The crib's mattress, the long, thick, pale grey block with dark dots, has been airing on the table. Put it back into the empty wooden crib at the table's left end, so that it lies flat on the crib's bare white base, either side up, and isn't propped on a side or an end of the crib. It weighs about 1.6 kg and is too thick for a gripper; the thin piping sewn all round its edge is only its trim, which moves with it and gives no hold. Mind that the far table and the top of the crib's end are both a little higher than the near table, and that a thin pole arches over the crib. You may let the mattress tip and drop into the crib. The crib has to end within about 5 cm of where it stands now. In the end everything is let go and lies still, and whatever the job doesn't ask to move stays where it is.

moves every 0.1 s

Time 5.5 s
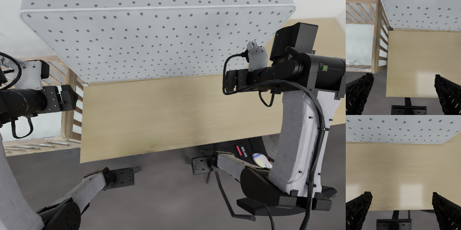C573 R560608312496590544599499512094 L417607292489587549599503516094

R511507507504498501500 L495508506504502500500
R522515514507496502500 L491517513508504500500
R530519520511494503500 L488522518512507500500
R519507519513493503500 L491507517514507501500
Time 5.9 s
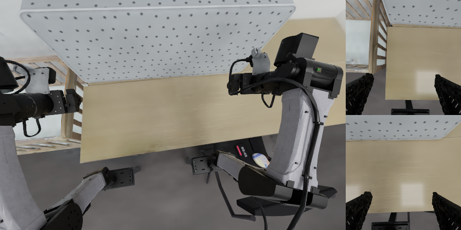C573 R568617314495590543600501509094 L414617294492588547599501515094

R515502523518490503500 L492499522519509502500
R517501526520488503500 L492498525521510502500
R524507527520489503500 L490506525521510501500
R517501524517490502500 L493500522518509502500
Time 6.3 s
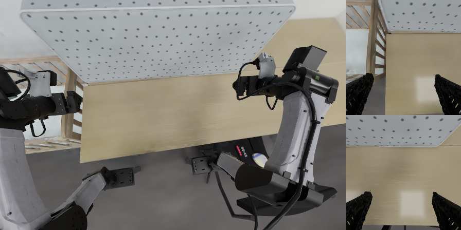C573 R577622318491584553599503513094 L410624298496582557599498510094

R516503526518488502500 L493499524519510502500
R519506529518488503500 L492498525521511503500
R527515530517489504500 L490505525521511502500
R519511526514490503500 L493498521518509503500
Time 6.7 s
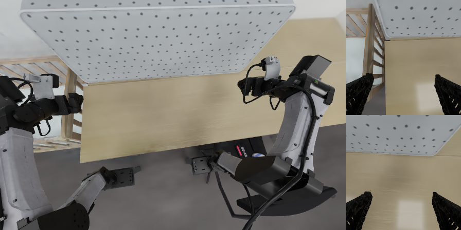C573 R585628324485578561598504518094 L407631303500575566600496505094

R518508526516489503500 L493496524519510503500
R519506526518489503500 L491499526520510503500
R526511528518489503500 L488509526520511502500
R519510523515490503500 L491506522516509502500
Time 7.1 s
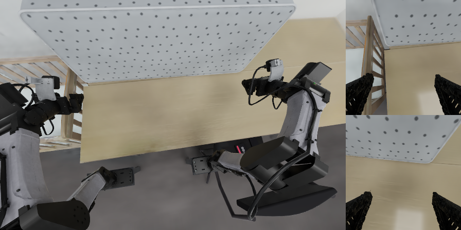C573 R593634330480570568597504524094 L404636308504567574600496499094

R519509524516490503500 L491505524517510502500
R520508524517489503500 L490503526519511503500
R526512526518489503500 L487510527520511502500
R520509521515491503500 L490506522516509502500
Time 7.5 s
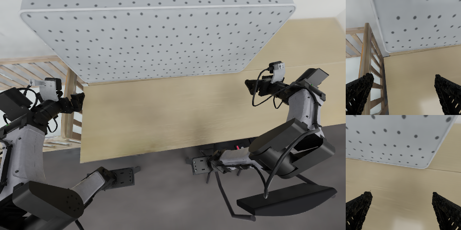C573 R602641336474563573595506530094 L400643314509558581600495492094

R518506523517490503500 L492503524517510502500
R518502527519490502500 L491500528519510503500
R524507532520489503500 L489508531519511502500
R520502526517491502500 L492507523515509501500
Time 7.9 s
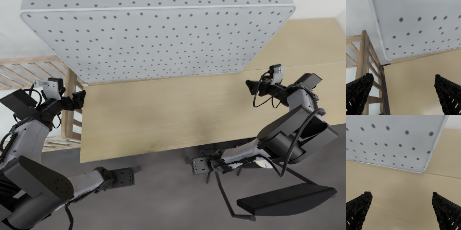C573 R608649343467554577593507536094 L397649321515549586599495486094

R515498530518491502500 L493503525516509501500
R509496535519490502500 L493499528517509502500
R509500540519489503500 L492503531516510501500
R506502533515490504500 L493501526514508500500
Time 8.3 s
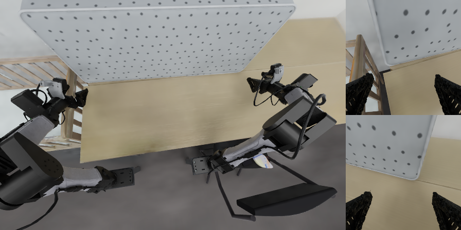C573 R614655351462545581591504541094 L395657328521542588598495479094

R500501530513491505500 L494492525514507500500
R495495528513491504500 L494485525515507502500
R494494528513491504500 L494485525514507501500
R494496524511492504500 L496489521511507501500
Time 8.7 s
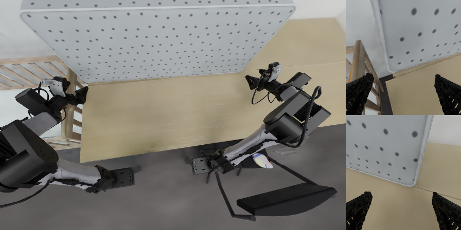C573 R614658359457538582589502545094 L392659334524535591597497476094

R495496520509493504500 L498490517510506500500
R495495517508493504500 L498490515509505500500
R495494516508493503500 L499490514508505500500
R495495515507493503500 L499491513507505500500
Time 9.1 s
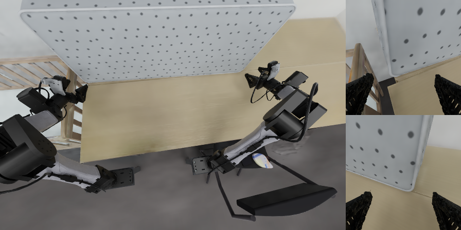C573 R615659362455534583588501547094 L391660336525531592597497474094

R494497514506494504500 L500491513507505500500
R493498514506494504500 L501492513507505500500
R493497511505494504500 L502493511506505500500
R493495509505494503500 L503492509505505500500
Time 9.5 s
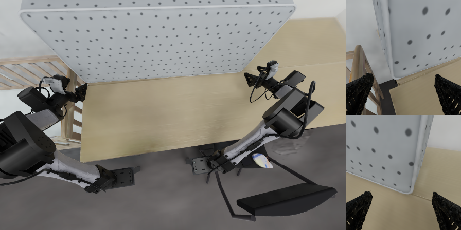C573 R615660365454531583587502548094 L390661338526529592596498474094

R494493507504495502500 L504490507505505500500
R494493506504495502500 L504489507505505500500
R494494505504495503500 L504491506504504500500
R494494505504495503500 L504491506504504500500
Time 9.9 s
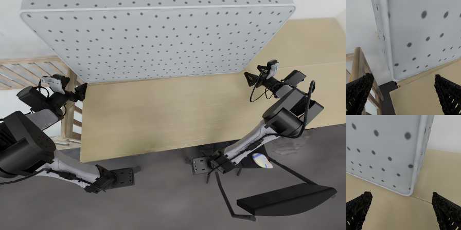C573 R615659366452530583587501550094 L390660339527527592596498472094

R494496504503496502500 L503493505503503500500
R495499502501497502500 L503496503502502500500
R497499501 L502499501
hold
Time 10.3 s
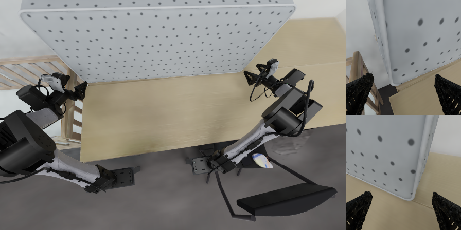C573 R613658367449527582585501553094 L391658340529525592595499470094

hold
R501502499
R501502499
R501502499
R501502499
R501502499
R500502499
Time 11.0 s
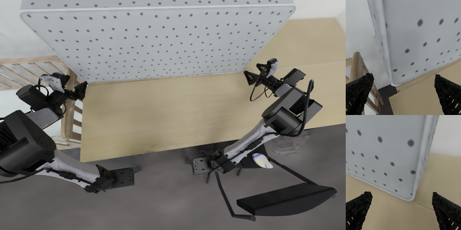C573 R613658367449527582585502553094 L391658340529525592595499470094

R500502499
hold
hold
R493501512501499500500 L500501512501501500500
R486500525502497501500 L501501524502502499500
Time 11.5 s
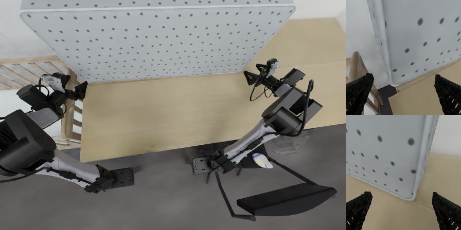C573 R612659368448527581585503553094 L391659341530525592595499469094

R479499537504496501500 L501499534503503499500
R472496538504495500500 L499494535504501500500
R469493534504496500500 L497490532504499501500
R467490525504495500500 L488489525503497502500
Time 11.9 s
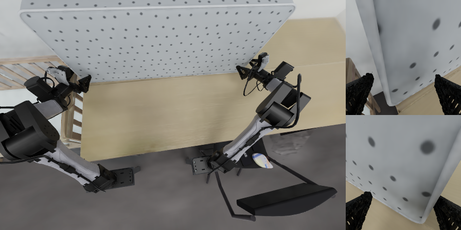C573 R604661377443525578582506558094 L393660352534522591594498465094

R461489520505493501500 L481491520502496503500
R459490516505491501500 L480494513501495502500
R451491519505491500500 L476498513500496501500
R446492521505490500500 L470500515499496500500
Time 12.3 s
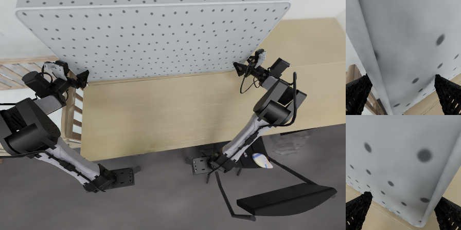C573 R599660382443525578582506557094 L389658357533520592594502466094

R442493523504491500500 L465501518498496500500
R439494523505491500500 L464502517498497499500
R439494523504491500500 L465503515497497499500
R440495523504492500500 L466504515497498499500
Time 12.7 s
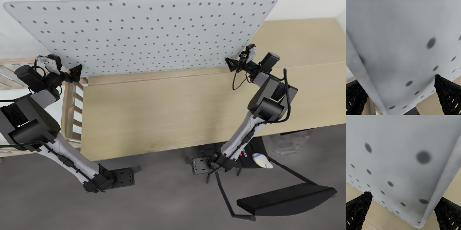C573 R588659388441525577580505559094 L379657364531519593595503468094

R453495516504493501500 L477504508497499498500
R464494510504493501500 L487505502497499498500
R489495503503498500500 L497507493496501498500
R508496500503503498500 L500507489496502497500
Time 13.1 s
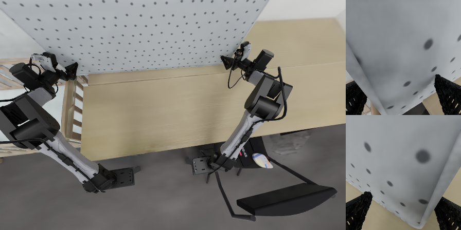C573 R583660391441525577580505560094 L375657366529519594595503470094

R517497499503505497500 L502507486496503497500
R524482496504505499500 L503492484498503496500
R528467494506505500500 L502477480500503495500
R526444495509503502500 L502452483504504495500
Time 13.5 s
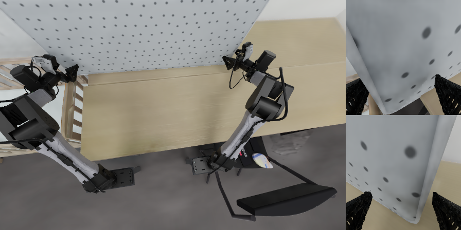C573 R587659390442524578581507558094 L375659364531520593595499469094

R518422497512501503500 L501426487508504495500
R508424500513499501500 L501428491508503497500
R502409501516498501500 L500416493511504499500
R501423499515499499500 L500430495510503501500
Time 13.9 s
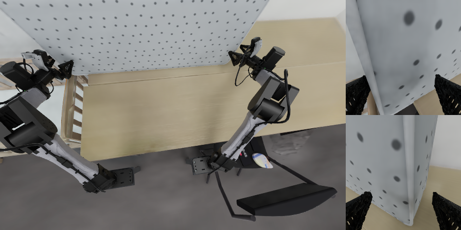C573 R590649391441518578580510558094 L375648363533515593594494467094

R502414499516499500500 L499418495512504501500
R502428498514499499500 L499428494511503502500
R503414498516499500500 L499413494514503502500
R503426496514500499500 L500423493513502503500
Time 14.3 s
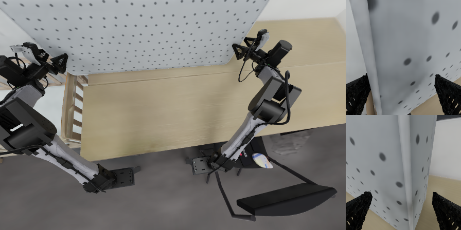C573 R589638392439512578579511560094 L375638364536510593593491465094

R503413495516500500500 L500411493515503503500
R503425494515500498500 L500423492513502504500
R504412494516500499500 L500411492514502503500
R504425493515501498500 L500425490512501503500
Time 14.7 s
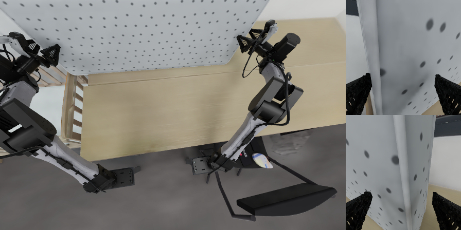C573 R589626393437505577577511562094 L375626365538502593592491462094

R504413492516501500500 L500414490513502502500
R504428491514501499500 L500428489511501503500
R504416491515501501500 L500416489513501502500
R505409490516500502500 L500409488514501501500
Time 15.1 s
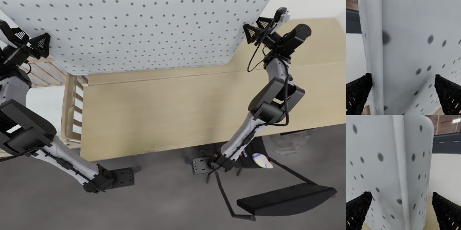C573 R589611394435498576576509565094 L374612366540495592591492460094

R505422490514501501500 L500420488512501501500
R505446491511502500500 L500440488510500502500
R506477494505503501500 L499466489505499501500
R507485495503503501500 L499475490503499502500
